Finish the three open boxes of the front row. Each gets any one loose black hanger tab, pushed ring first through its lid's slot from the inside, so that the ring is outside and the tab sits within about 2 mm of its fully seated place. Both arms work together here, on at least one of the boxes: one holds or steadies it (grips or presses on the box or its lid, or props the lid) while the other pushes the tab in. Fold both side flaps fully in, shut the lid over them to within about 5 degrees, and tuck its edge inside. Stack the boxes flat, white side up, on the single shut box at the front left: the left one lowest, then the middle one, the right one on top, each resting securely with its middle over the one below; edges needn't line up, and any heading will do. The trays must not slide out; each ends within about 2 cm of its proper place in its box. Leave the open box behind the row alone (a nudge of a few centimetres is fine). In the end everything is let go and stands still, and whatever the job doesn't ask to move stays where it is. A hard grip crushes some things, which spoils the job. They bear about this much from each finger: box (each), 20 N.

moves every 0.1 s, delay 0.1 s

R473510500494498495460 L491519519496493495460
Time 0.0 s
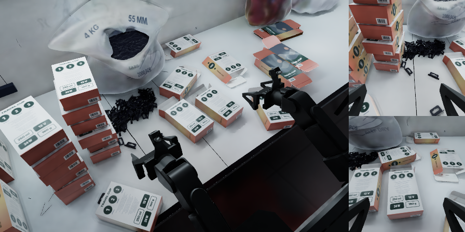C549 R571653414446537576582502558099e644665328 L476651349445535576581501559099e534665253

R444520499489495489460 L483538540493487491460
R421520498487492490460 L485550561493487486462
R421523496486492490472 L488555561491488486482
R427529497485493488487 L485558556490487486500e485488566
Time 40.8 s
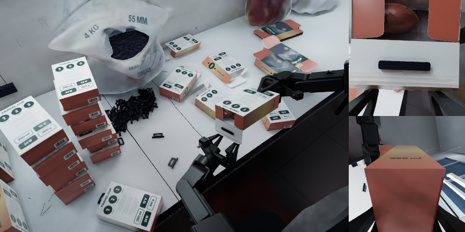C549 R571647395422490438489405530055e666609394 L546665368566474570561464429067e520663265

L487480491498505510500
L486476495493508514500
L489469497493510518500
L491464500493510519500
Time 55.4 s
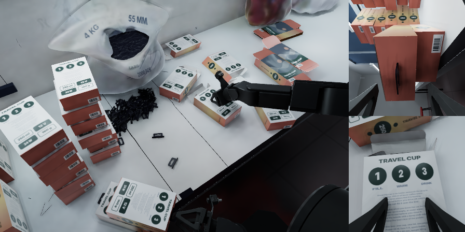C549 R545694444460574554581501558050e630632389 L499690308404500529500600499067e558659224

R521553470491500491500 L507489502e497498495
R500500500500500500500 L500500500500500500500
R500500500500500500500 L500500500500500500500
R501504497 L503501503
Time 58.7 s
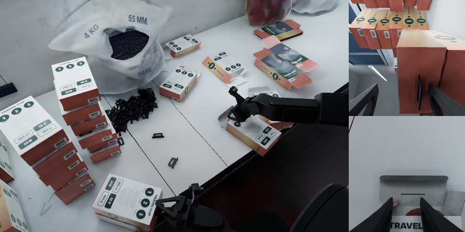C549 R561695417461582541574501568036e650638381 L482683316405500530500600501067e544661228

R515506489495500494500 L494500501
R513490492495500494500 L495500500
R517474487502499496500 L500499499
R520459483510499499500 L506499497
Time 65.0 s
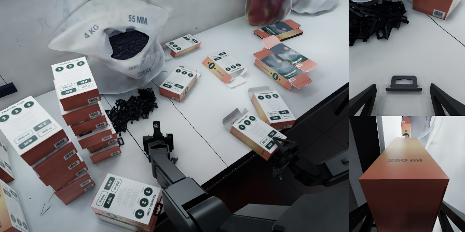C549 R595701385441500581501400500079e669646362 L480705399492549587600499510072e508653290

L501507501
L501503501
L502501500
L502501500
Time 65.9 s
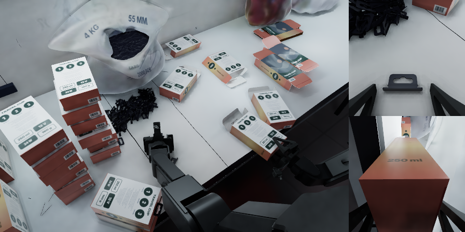C549 R595701385441500581501400500079e669646362 L480707399492550586600499510072e508652291

R500500500500500500495 L501500500500501501495
R500500500500500500495 L500501500500501500495
R500500500500500500493 L500501499500500500493
R500500500500500500493 L498500499500500500493
R500500500500500500493 L499500500500500500493
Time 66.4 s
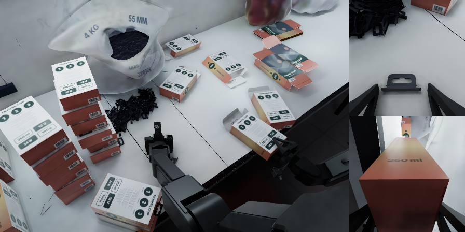C549 R595701385441500581501400500069e669646362 L481707400493550586600500509062e508652291

R500500500500500500493 L498500499500500500493
R500500500500500500493 L499500499500500500493
R500500500500500500493 L498500499500500500493
R500500500500500500493 L498500499500500500495
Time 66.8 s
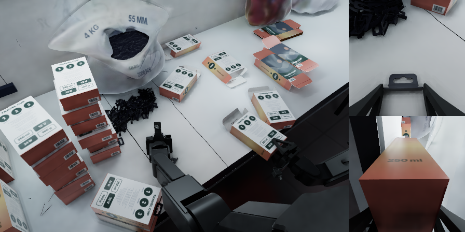C549 R595701385441500581501400500058e669646362 L481707400493550586600499509052e508652291

R500500500500500500493
R500500500500500500493
R500500500500500500495
R500500500500500500495
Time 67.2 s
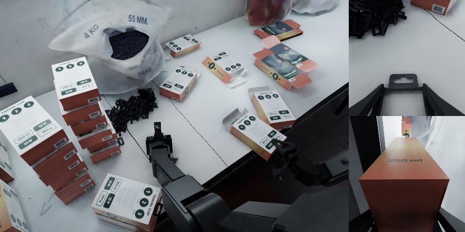C549 R595701385441500581501400500055e669646362 L481707400493550586600499509051e508652291

R500500500500500500506
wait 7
R500495500 L500486500
R500491500 L499472500
R501478500 L502456498503502500500
R502466501 L505451493504504500500
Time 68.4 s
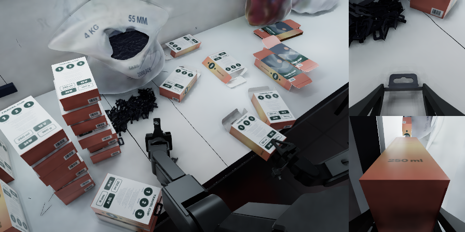C549 R594700384442502581498400501055e671643363 L482700400496553585600497506051e508653288

R501445505500492503500 L508448485504507499500
R496430507498487504500 L512446479503510498500
R491428512496481504500 L511445476503511499500
R485433510495474506500 L512445476503512498500
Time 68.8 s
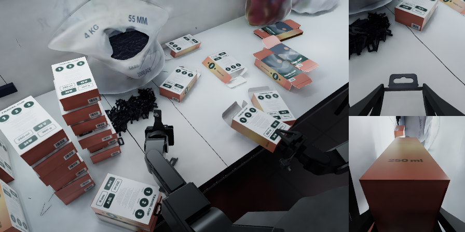C549 R593679387429504570499400504055e679630372 L487681392512552584599491492051e509656281

R485448509495473505500e515449526 L515448477503512498500
R488460509495474503500e512456520 L518451477502512498500
R489468511495475502500 L524455478502513497500e494499488
R488469513496475503500 L526458480502513497500e492498489
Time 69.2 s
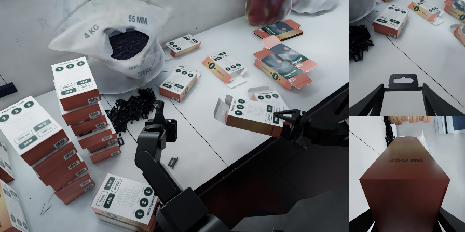C549 R586665390406505534500401515055e684613382 L494661384532548581595482473051e507656277

R489472513497475503500 L530462480500514499500
R490477514497475502500 L536462483501515498500
R492480519497476501500 L539462486502515497500
R492480521498477501500 L538464486501514498500
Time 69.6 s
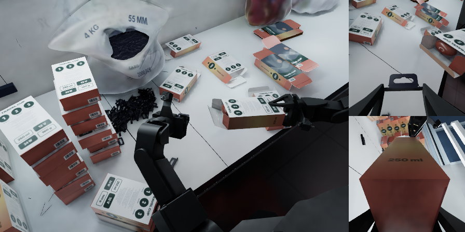C549 R580655391400502493496403524055e681604388 L507647376552547572585475454051e503654275

R491481520498477502500 L539464488501514498500e474485494
R488482519497477502500 L541461489503515498500e469481495
R483481517497478503500 L537469486501515501500
R483479518497480504500 L539470490502513498500
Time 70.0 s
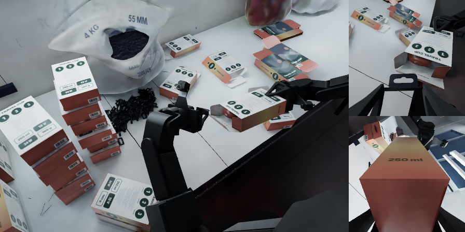C549 R577649395410498456488405528055e675601393 L520635371567544560574469440051e495649274

R487484518498486503500e479504509 L537476493502512498500e484487506
R490488516499490502500e483504507 L531478495503509498500e480483504
R495493509500495501500 L514490493501505503500
R496495507 L506495495
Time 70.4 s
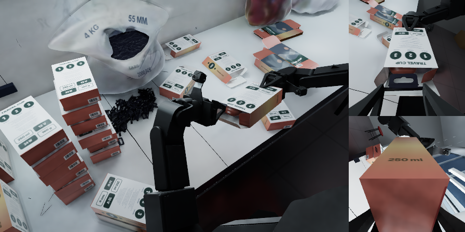C549 R573646399420495441484406530055e668602396 L530628369574541553566468432051e490645276

R499496503 L506496497
R500496502 L506496498
R500496502 L506496497
R500496502 L505498498
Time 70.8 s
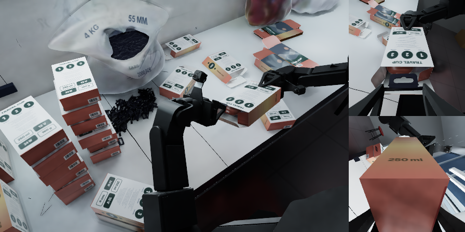C549 R573645400419495441485406529055e667602397 L530628369575541553566469431051e490645276

R500497501 L504499499
R500498501 L502500499
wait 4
L509514501500502499489
L517529501500503499489
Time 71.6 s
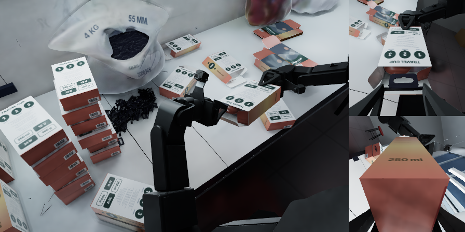C549 R573645400419495441485405529055e667602397 L532627369575541552565471429051e490645275

L514539496497502498490e504505486
L504541490496500497490e499503478
L490540485496498501490
L488539484496497500490
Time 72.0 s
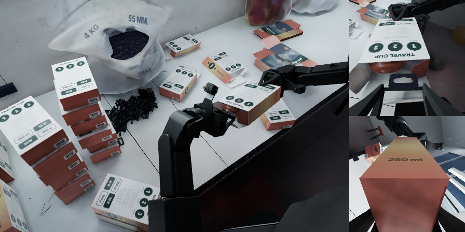C549 R573645400419495441485405529055e667602397 L537640365577539550562471427051e492647271

L492535488496498499490
L493531490496498499490
L494525495497497500490
L495520498497497499490
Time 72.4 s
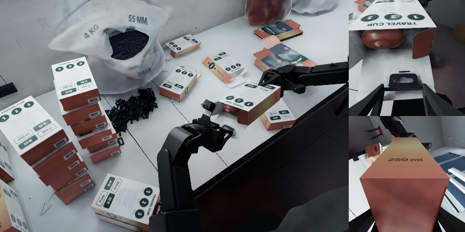C549 R573645400419495441485405529055e667602397 L537649361577540550562470427051e493649265

L498512502498498499490
L499508506
L501504506
L502503507
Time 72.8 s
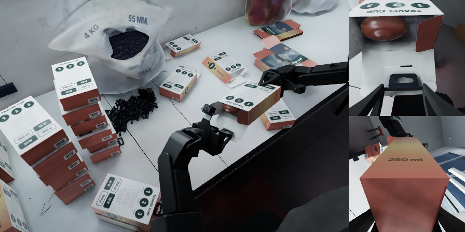C549 R573645400419495441485405529055e667602397 L538651362577540550563470428051e494650264

L500504505
L498504503
L497504503
L497504503
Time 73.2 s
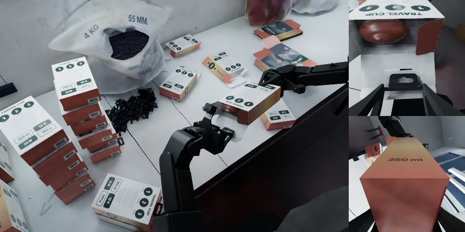C549 R573645400419495441485405529055e667602397 L538651362577540550563470428051e495650265

L498504503
L497504503
L498503502
L499502501
hold
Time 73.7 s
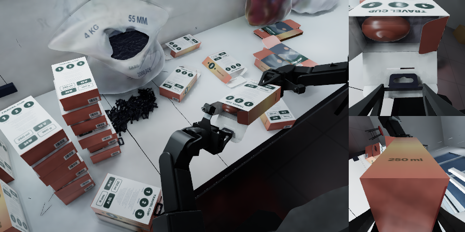C549 R573645400419495441485405529055e667602397 L538652362577540550563469429051e495650265

hold
hold
hold
L501500503499501501490
L501500506498501502490
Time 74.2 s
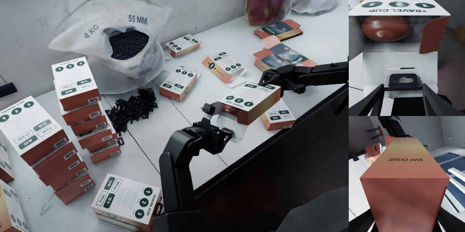C549 R573645400419495441485405529055e667602397 L538653363577541550563468429051e495650266

L501497508
L504497507500501501490
L505499506
L505499506
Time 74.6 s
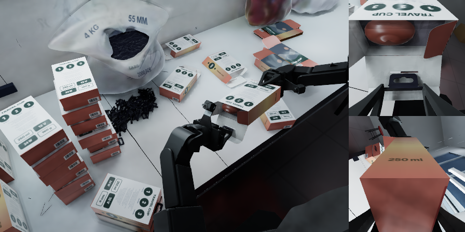C549 R573645400419495441485405529055e667602397 L539652365576542549563468429051e496650268

L505499505
L505499505
L505499505
L505499506
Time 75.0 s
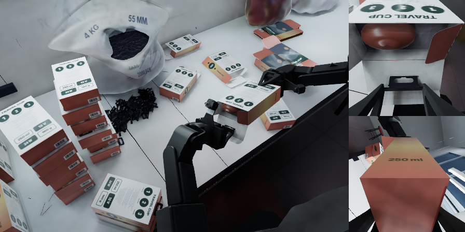C549 R573645400419495441485405529055e667602397 L541653367576543549563468429051e497651270

L505499506
L505499506
L505499505
L505500505502499499490
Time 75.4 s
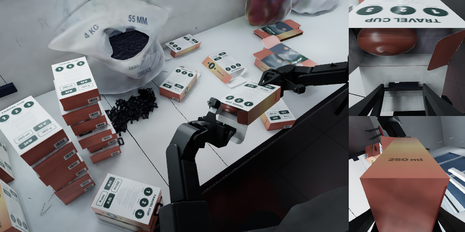C549 R573645400419495441485405529055e667602397 L543653368576543549563468429051e498652272

L505500504
L506501503501500497490
R501502499 L507502503502500497490
R501501499 L506502502
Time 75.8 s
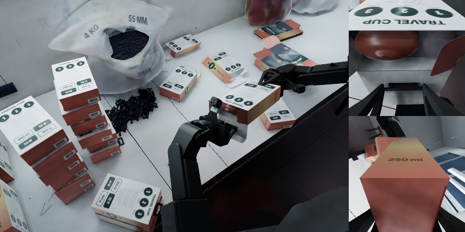C549 R573644401419495441486405529055e667602397 L544654371576540551563469429051e499652273

R501501499 L506501502
R500501498 L506501503
R500501498 L505500503502499497490
R500501498 L504499502503498495490
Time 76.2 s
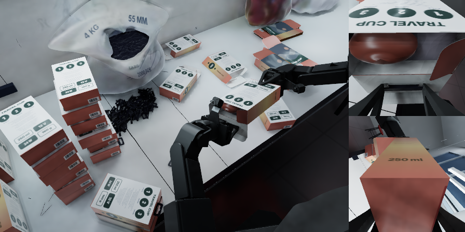C549 R573645401419495442485405528055e667602397 L545654371576539551563469429051e501654273

R500500497 L505499500505497493490
R500500498 L505499501507497492490
R500500497 L504499501504498494490
R500500498 L504499501
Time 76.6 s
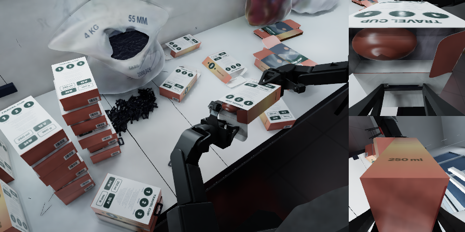C549 R573645401419495442485405528055e667602397 L546654372577529557564469429051e504655271

R499499498 L503498500
R499499498 L504498500
R500499498 L504498500
R500499498 L504498500
R499499498 L504498500
R499499498 L503498500
R499500498 L503498500
R499500498 L502498500
R499499498 L503498500501501500530
L502498500501501500530
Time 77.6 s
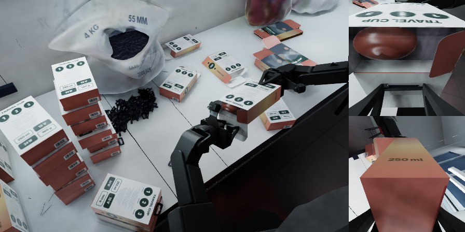C549 R573644401419495441485405528055e667602397 L545654372577529557564469430059e505656271

L502498501501500500520
L502498500
L503498500
L503498500
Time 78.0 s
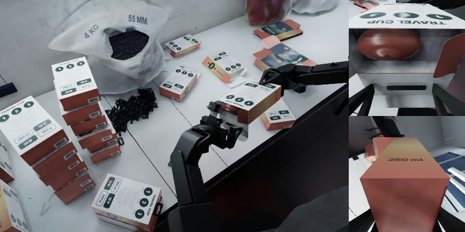C549 R573644401419495442485405528055e667602397 L545654372577529557564469430078e504656270

L503499500
L499498496
L495497493
L486493490499501501500
L478489488498501503500
R500502503 L469480493496502508500
R500502503 L465469500494503510500
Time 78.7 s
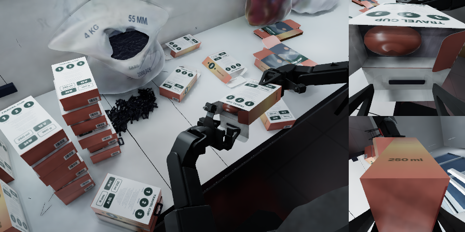C549 R573644400420494441486405529055e667602397 L540652369578532554562463431079e500653270

R500502503 L466472511498502510500
R500502503 L470484515501501507500
R500501502 L483499516499501503500
R500502502 L491507517497499501500
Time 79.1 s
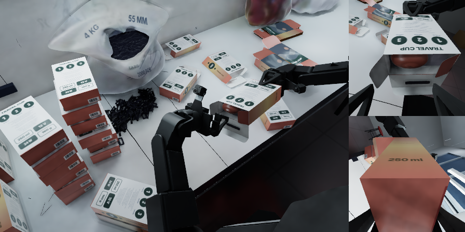C549 R573644400420494441486405529055e667602397 L531644374576538552564468430079e492646276

L505504516
L516501515
L513496501
L506493488
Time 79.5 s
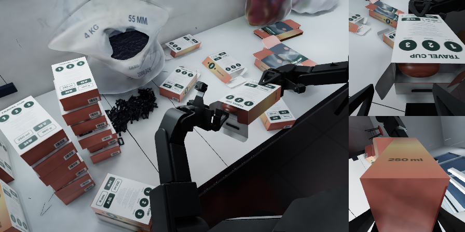C549 R573644400419495441485405529055e667602397 L536645380577538552564466431079e494647280

L505491481
L508493478
L511495485
L514494491
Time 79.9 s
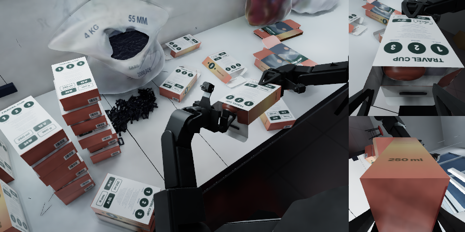C549 R573644400419495441485405529055e667602397 L540642375577538552564466431079e495648278

L514497499
L516497504
L514498504
L510499502
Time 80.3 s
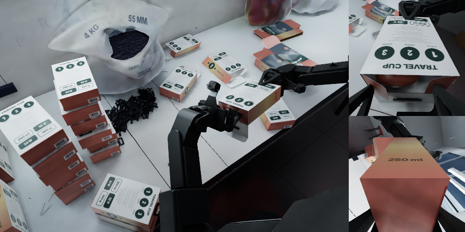C549 R573644401419495441485405528055e667602397 L544642376576539552565466432079e497650279

L505499501
L505499500
L500503493502501500500
L495507486503501499500
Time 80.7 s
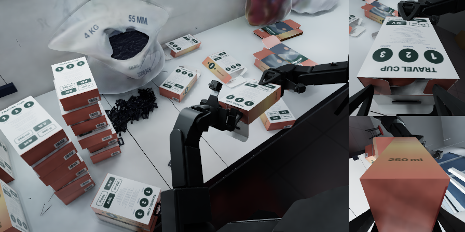C549 R573644401419495441485405528055e667602397 L544642376576538553565467431079e498650278

R500499498 L487514478502499498500
R500499498 L479519473501498498500
R500499498 L477517476501498499500
L480512483501498499500
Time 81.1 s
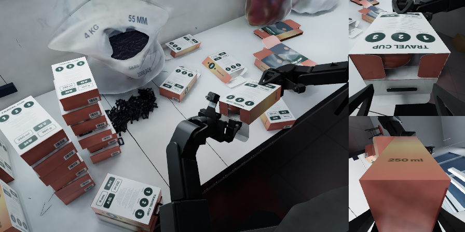C549 R573644401419495441485405528055e667602397 L541647368578533554563468429079e498652271

L487506491
L490507495498498501500
L491505496
L492504496
